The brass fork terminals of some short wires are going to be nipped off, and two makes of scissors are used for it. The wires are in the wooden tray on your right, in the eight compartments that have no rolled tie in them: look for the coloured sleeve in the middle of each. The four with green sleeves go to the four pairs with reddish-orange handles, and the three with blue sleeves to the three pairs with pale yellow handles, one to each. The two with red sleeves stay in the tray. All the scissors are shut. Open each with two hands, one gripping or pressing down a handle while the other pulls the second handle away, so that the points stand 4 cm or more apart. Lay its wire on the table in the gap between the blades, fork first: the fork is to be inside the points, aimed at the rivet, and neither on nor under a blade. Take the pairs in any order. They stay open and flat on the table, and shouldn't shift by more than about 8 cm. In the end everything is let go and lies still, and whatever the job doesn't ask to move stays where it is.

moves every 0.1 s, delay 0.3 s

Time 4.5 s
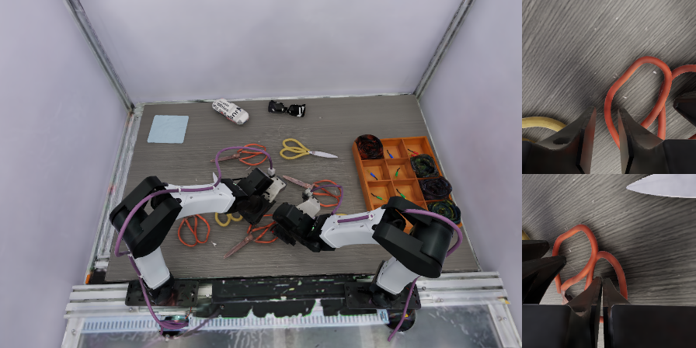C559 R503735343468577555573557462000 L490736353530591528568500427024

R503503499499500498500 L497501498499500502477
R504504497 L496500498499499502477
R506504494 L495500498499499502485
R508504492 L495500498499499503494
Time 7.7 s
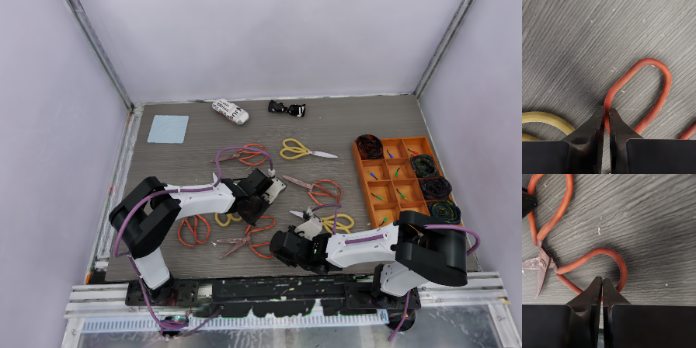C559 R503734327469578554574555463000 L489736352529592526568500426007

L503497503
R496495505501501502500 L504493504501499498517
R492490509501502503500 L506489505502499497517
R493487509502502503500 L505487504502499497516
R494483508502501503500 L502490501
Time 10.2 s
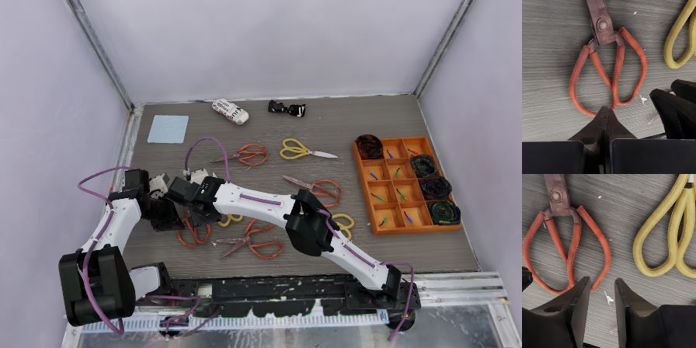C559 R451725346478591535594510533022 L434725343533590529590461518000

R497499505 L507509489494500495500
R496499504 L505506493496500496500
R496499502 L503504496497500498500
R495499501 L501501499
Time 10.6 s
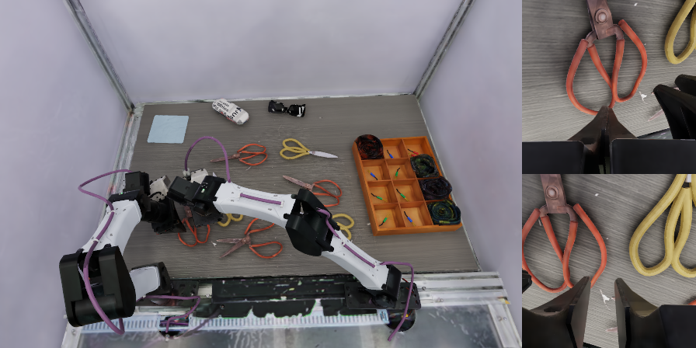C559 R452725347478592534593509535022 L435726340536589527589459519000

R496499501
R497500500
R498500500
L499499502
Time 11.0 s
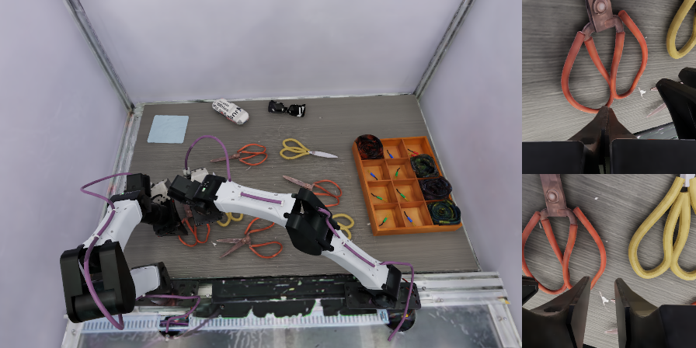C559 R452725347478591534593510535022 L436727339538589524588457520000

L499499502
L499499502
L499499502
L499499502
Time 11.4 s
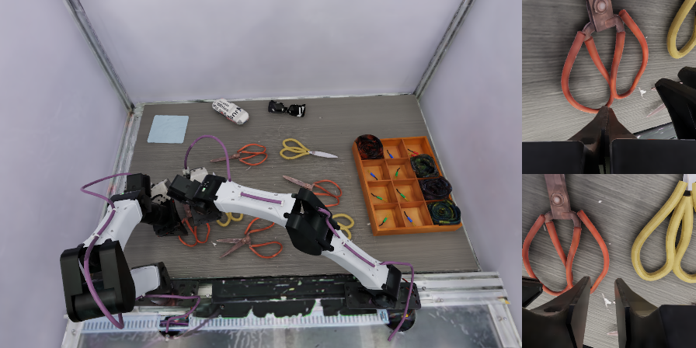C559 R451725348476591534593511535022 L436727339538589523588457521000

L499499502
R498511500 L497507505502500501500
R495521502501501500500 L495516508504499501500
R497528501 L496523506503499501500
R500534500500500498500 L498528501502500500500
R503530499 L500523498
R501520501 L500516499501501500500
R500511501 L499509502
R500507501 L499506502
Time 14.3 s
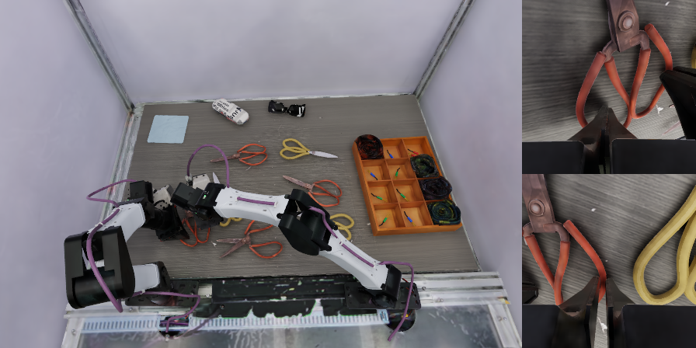C559 R450735348477591535593510535005 L435736339538589525588457520000

R500487499 L474500502497502500500
R499489499 L467500507497501500500
R500492500500501501496 L465500511497502502500
R500493500 L472499510498503502500
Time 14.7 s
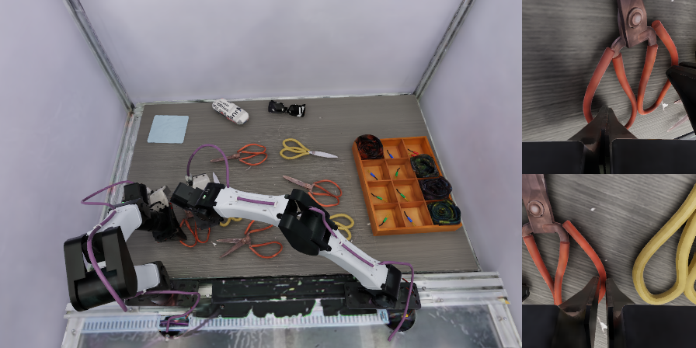C559 R451735348477591535593510535005 L432736338540588527587455520000

R500494500499501500496 L478499508497503502500
R500495499 L487497504498503502500
R500495499 L492495501498502503500
R500495499 L494496500499502503500
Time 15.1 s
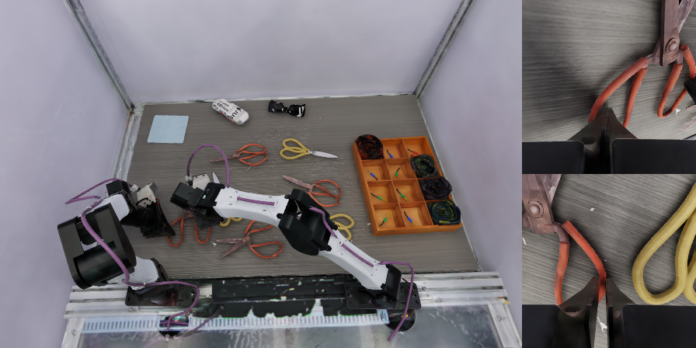C559 R451735348477591535593510535005 L423736342540588527586455522000

R500495499 L494496500498501503500
R500495499 L494496501499501503500
R500495499 L494496502499500503500
R500495499 L494496502499500503500
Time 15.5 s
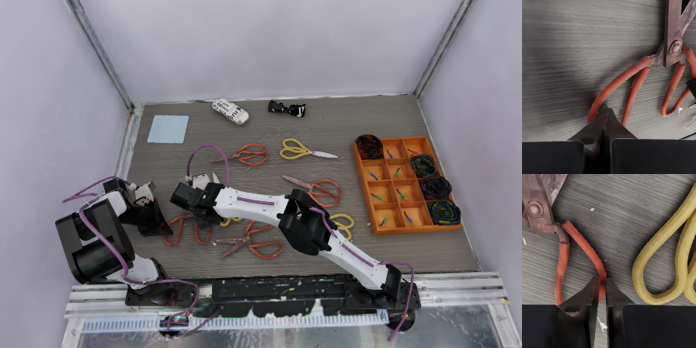C559 R451735348477591535593510535005 L422736343540588526587454520000

R500495499 L494496503499500503500
R498496499 L494496502499500503500
R498496500 L495498502
R497496500 L497500500
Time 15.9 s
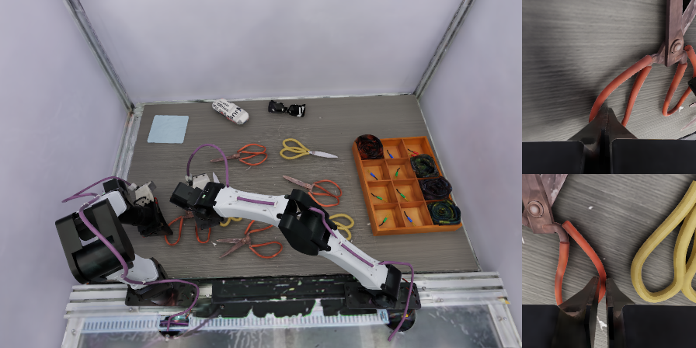C559 R451734348479591535593509535005 L421736342540588525587455520000

R497496501
R497497500
R497497501
R497497501
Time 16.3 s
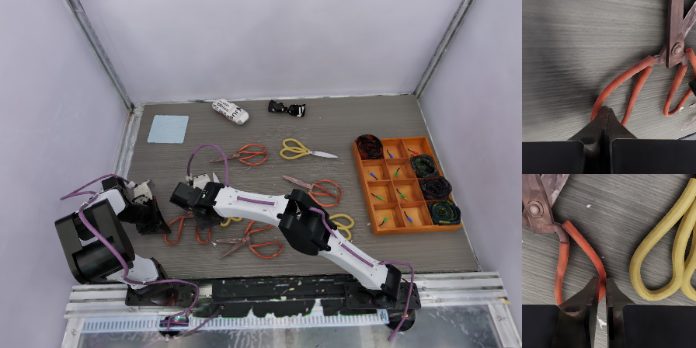C559 R451734348479592534594509534005 L420735343539589525588456520000

R497497501
R495492501501499503519 L506499494499500500500
R492487502502499505519 L512497487497500499500
R493485502502499505517 L511492491499500498500
R495483502502500504500 L510489494499500497500
R498473501502500504500 L509486497500499496500
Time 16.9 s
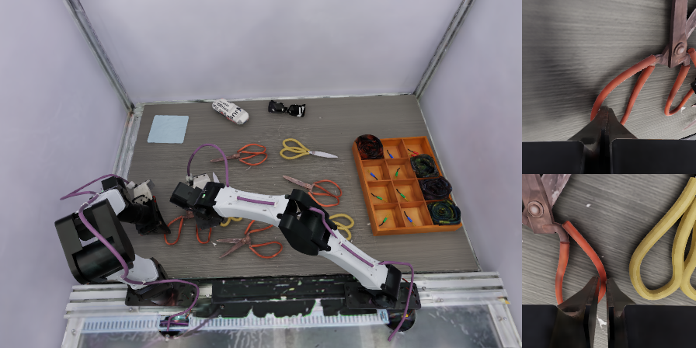C559 R451734348479591534594509534013 L420734343537589525588458521000

R500463500502499504500 L507481501501499496500
R495455503501499508500 L502478507502497501514
R490449505501499511500 L499478511502494504505
R498456510499499515490 L515484519506497511510
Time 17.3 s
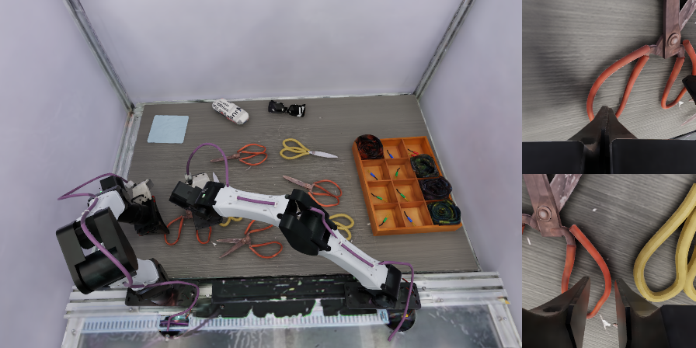C559 R450733348477591535594511534022 L420731342536590526589459520000

R511468513497500517490 L532490526510501517500
R533483521495502518485 L560489536519506520519
R544491528494504520492 L576490543527507520514
R547499530495506520490 L581500535527505514512
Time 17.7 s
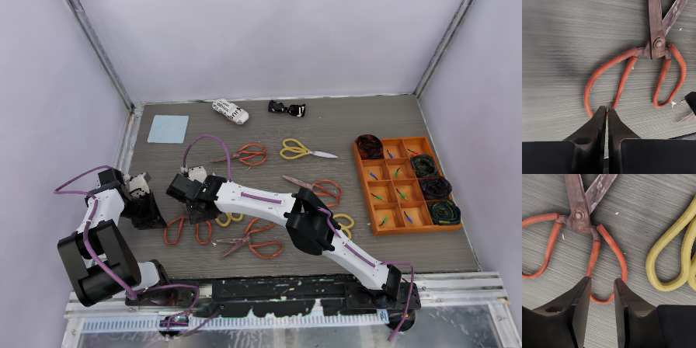C559 R447724349468588535592519534017 L421725345528591530592466517007

R546504527496506519500 L579507529525503509500
R529504517498503515500 L553513520519497505500
R515503509500500511500 L531514516513493502500
R500497503502498509500 L511510514509491499500
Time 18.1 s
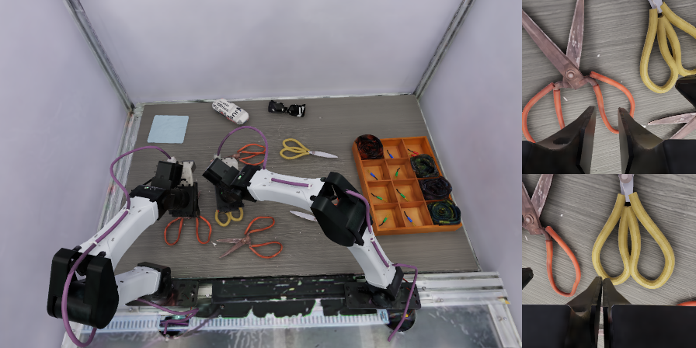C559 R465725357461587531592533523000 L446722353519587545598484488024

R496494498502497507500 L504506511506492498500
R498493497502497505500 L503505507504494498500
R499492497502498504500 L503506503502496498500
R501493497502498503500 L504507501501497498500
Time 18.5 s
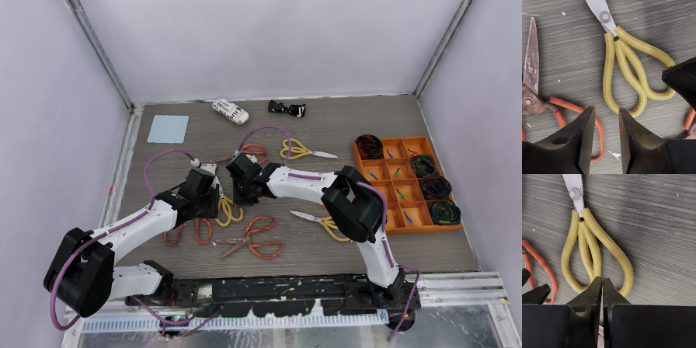C559 R472728361456584531590540518000 L456724356515583554599491486025

R502494496501498502500 L504507500500498498500
R502495497 L504507499
R500497499 L503504500
L502501500
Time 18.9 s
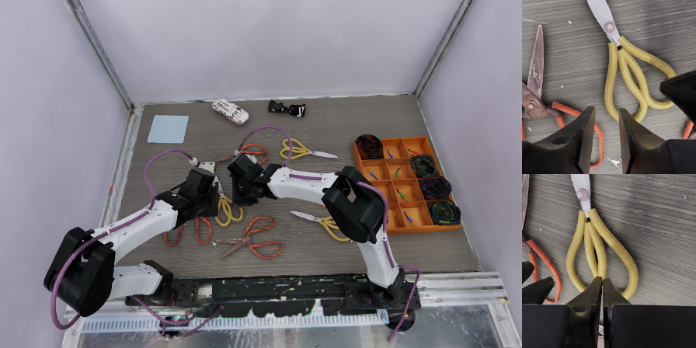C559 R471727361454583531589543519000 L456724358513581557599491489025

R501503499
R501503499
R501502499
R501502500
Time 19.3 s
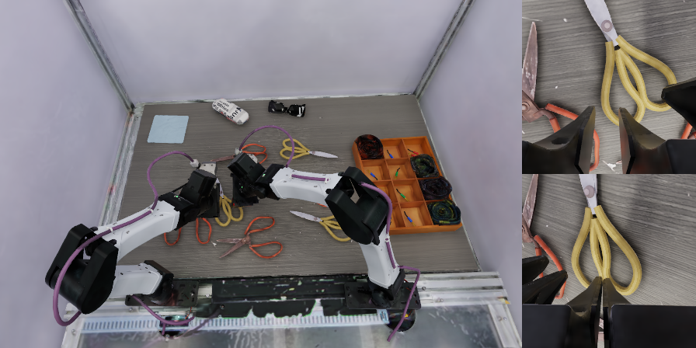C559 R471725361452582531587544519000 L457726358514581557599490491025

R501502500
hold
hold
R500510500 L500507501501501500500
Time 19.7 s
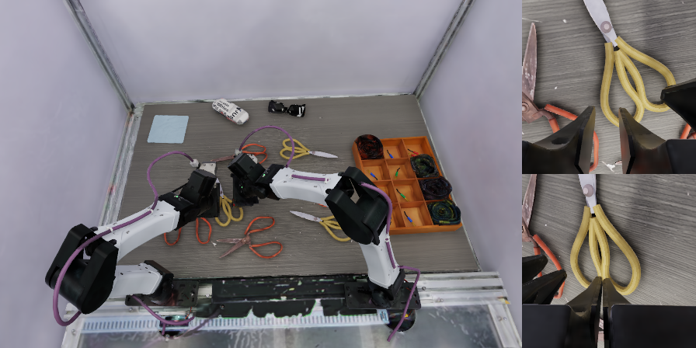C559 R471725360452582531588544520000 L457726358514581557599489491025

R499519501 L501514503502501499500
R499524501 L501520502
R499528501 L502521503501500499500
R499528500 L502515504
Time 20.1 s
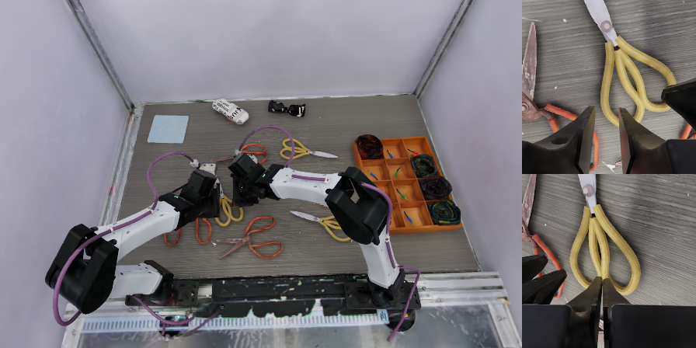C559 R471726360452582531587544520000 L457727358514581557599489491025

R501528499 L503510505501500499500
R501522499 L503504505
R500517501 L503501505
R499514501 L502499504
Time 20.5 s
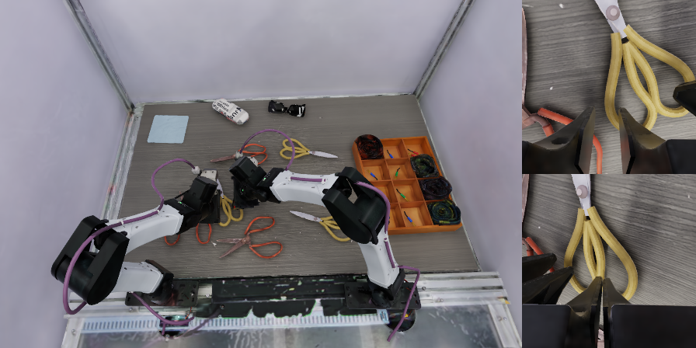C559 R471729360451581532587545521000 L456734356513582556599490491025

R500515500 L502499504
R500515500 L501499503
R501515500 L501500503
R501514499 L501500502
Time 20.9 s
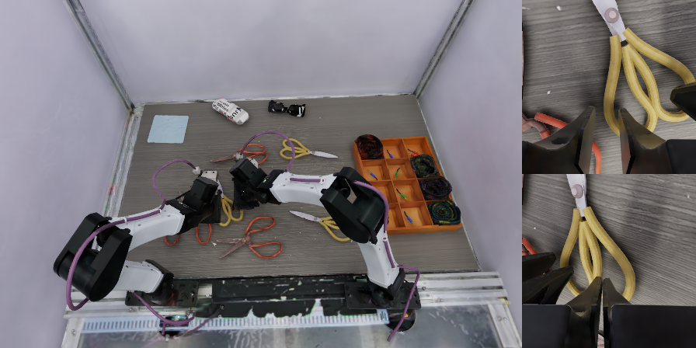C559 R471730361450581532587545521000 L456734357514581556599490491025

R501508500 L501500502
hold
R499497501
R499497500
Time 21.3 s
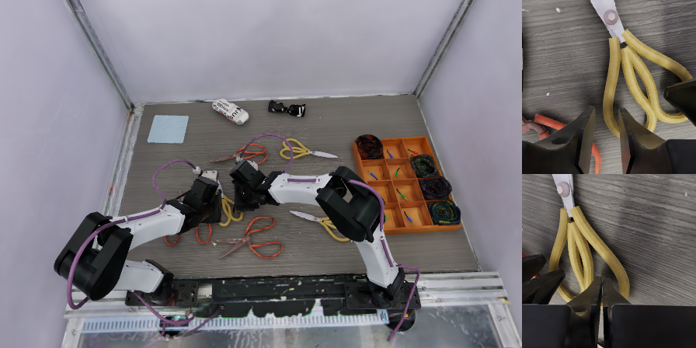C559 R472735360452582531588543520000 L457735357514581557599490491025

R499498500
R499498501
R499498501
R499498501
R499498500
R499498500
R499498501
R500504501 L499504498500501500475
R500510501501500501500 L498510496499500501475
R502507500 L498509496499500501484
R505506499501500501500 L497508495498500502491
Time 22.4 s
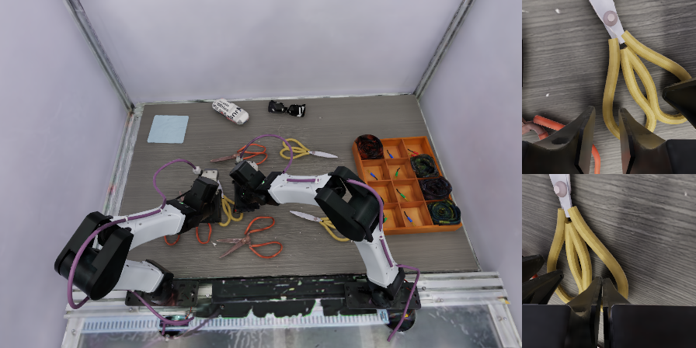C559 R472735360452582530588543520000 L457735357514581557599489491021

R510506497500499500500 L496503496499500501491
R511505496500498500500 L496497497499500501491
R520505501499498498500 L498494499500500501491
R527506506498498497500 L500492500501500500491
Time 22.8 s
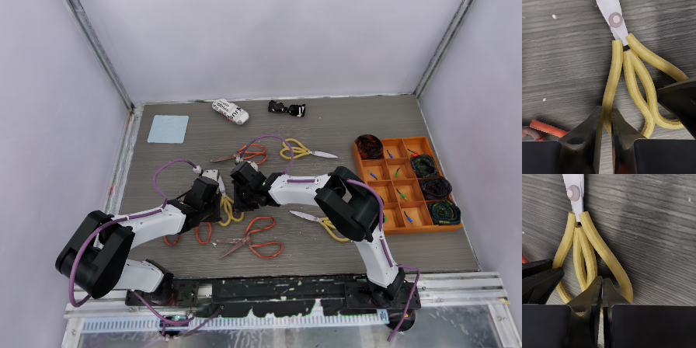C559 R471735361450580532586546521000 L458735358515580558599488490010

R531509514497499494500 L500493500
R533512520496500493500 L499494500
R531509523497500493500 L499495500500499500491
R527507523497500493500 L499497499
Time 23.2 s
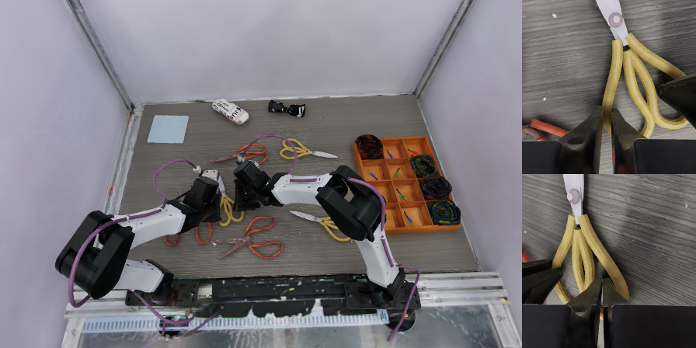C559 R472735362447579531585548523000 L457735358515580558599488491010

R519506518498500494500 L498498499500499501491
R513505513498500495500 L497499498
R507500504498499497500 L497499498
R503496499498499497500 L497498498
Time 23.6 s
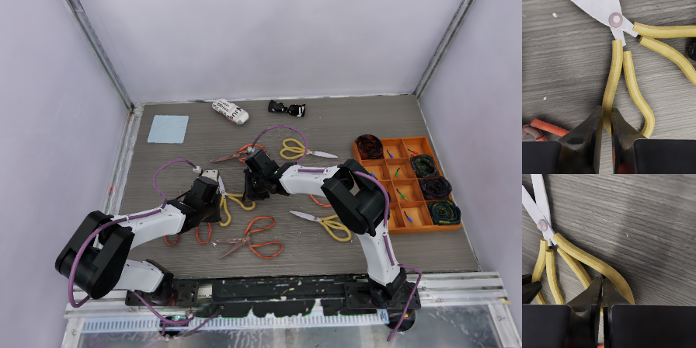C559 R479735371450580532586546520000 L457735358515580557599489491010

R503497498 L497498498
R503497499 L498498498
R503498499 L498498498
R503499499 L498498499
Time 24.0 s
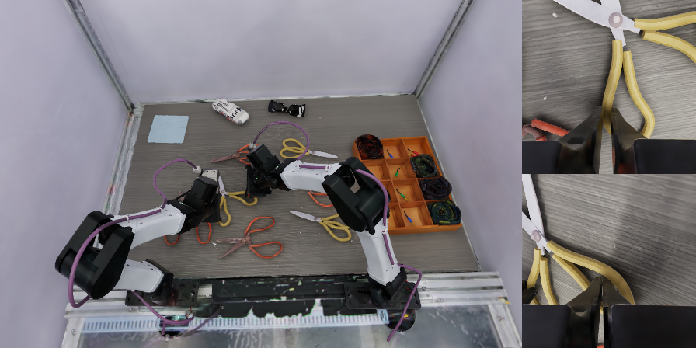C559 R481734373451581532587545520000 L457735358515580557599489491010

R502499499 L499499499
R502499499
R502499500
R502499500 L501499501
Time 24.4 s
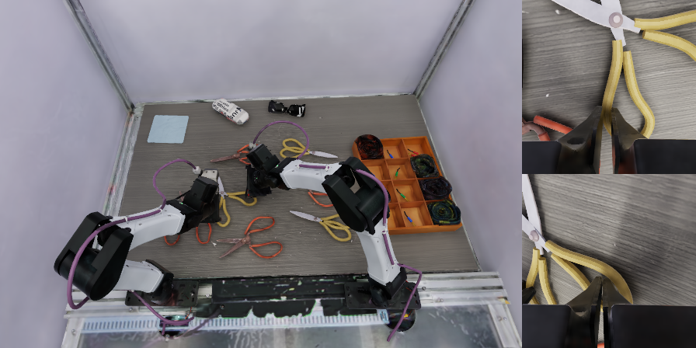C559 R481734373451582531587544520000 L457735357514581557599489491010

L501499502
L501499501
L501499501
L501499501
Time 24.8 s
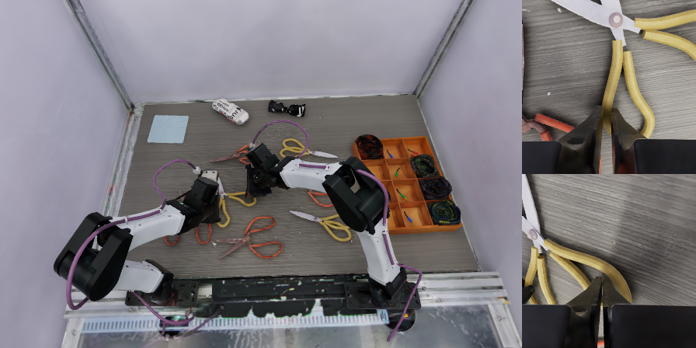C559 R481734373452582531588543520000 L456734357513581557599490491010

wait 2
R495495498501499501500 L501496502500501499517
R491491495 L502494503500502499517
R492487495501499502500 L502490503500502499515
R494484496501499503500 L501488502500502500500
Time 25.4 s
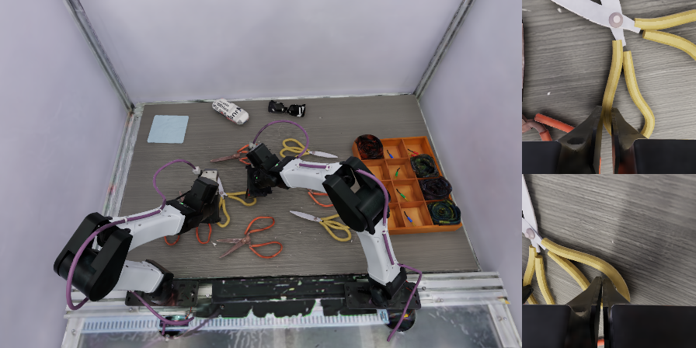C559 R482734373453583530588543520000 L456734357513581557599490491010

R495476496501500503500 L502481501501503500500
R495466497502500504500 L502475501502504500500
R497456503503500504514 L504471505503511502500
R499450510505499505505 L506471508503518505500
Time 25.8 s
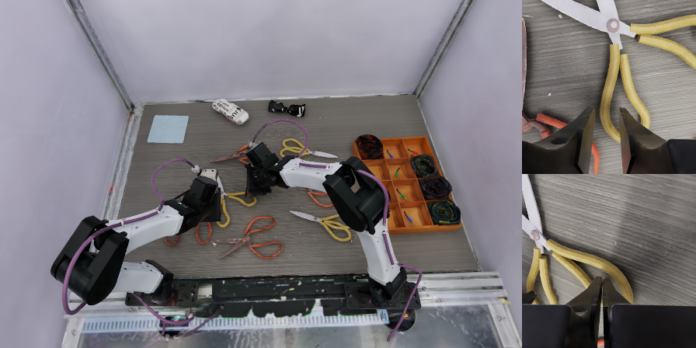C559 R481733373452582531588543520000 L457732358514579559599489491025

R502466518503499503506 L512484516501532513495
R506487522501498500500 L518498522499544520495
R511499529501496499507 L524505532502555524490
R511507532501493498507 L527508538506561526493
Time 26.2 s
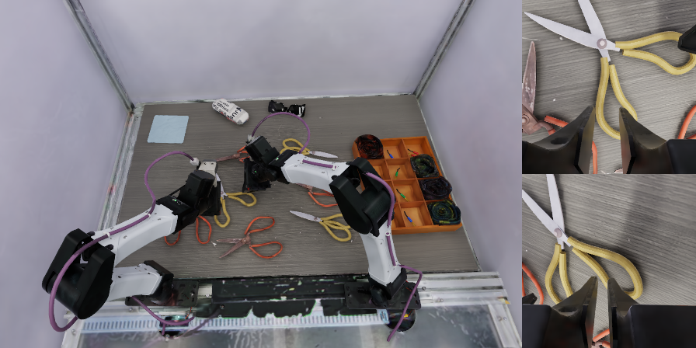C559 R480724375450580532587545522005 L459722361519575563598489483025

R511511535504486498511 L529505540510565524489
R509508538507480498508 L532503543512568522493
R507501547515471501511 L537503549514566519492
R506496554522464502507 L539505553514563517500
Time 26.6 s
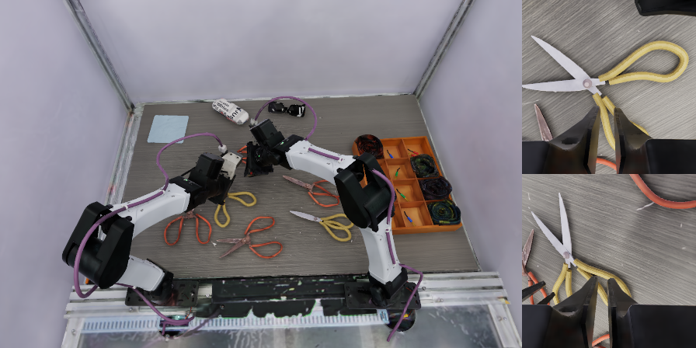C559 R483719386448578535585545525009 L466722371530579554581509442014

R505497560531458504506 L542506556513555513494
R505499563537455504500 L543506558513547510500
R506510554537458504500 L539509553510536507500
R504517546536461504500 L534514546507527504500
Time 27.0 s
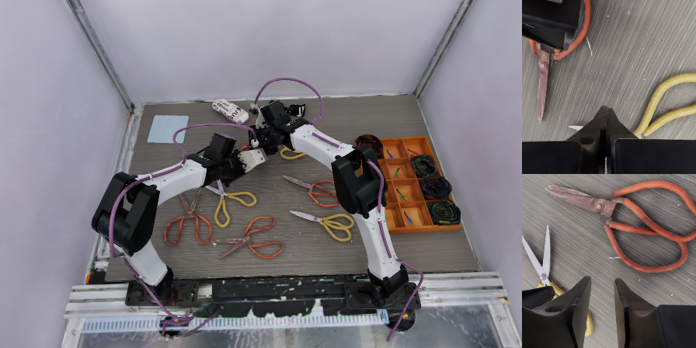C559 R486718404440572535577540550021 L477722387543579544535531412001

R500518528528471503500 L522517529502519503500
R495514516520478503500 L513518515499513502500
R490505506513486503500 L505515503497509501500
R489498502509490504500 L502511499496507500500
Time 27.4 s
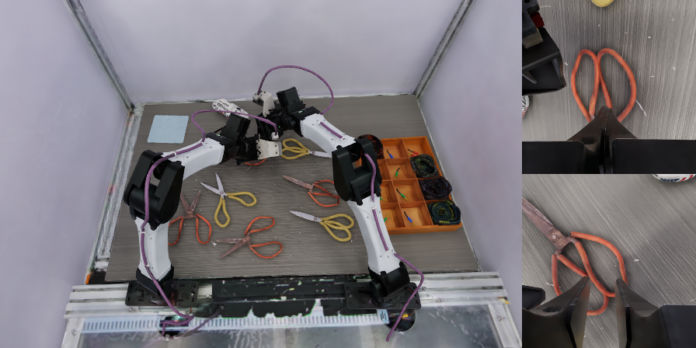C559 R492721423427560532553521582022 L489722406550576541505544411000

R488497500506493504500 L502509498496506500500
R489498499504495504500 L502509498496505499500
R490500498502496503500 L501510498496505499500
R491501498502496503500 L501512497495505499500
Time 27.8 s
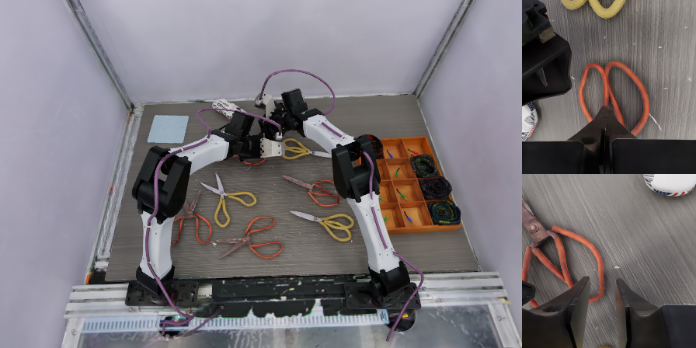C559 R493724426423556530543512590022 L491724409551577539499546411000

R493502498501497502500 L500510498496504500500
R495504498 L499507498497502500500
R496505498 L500502499
R498505498
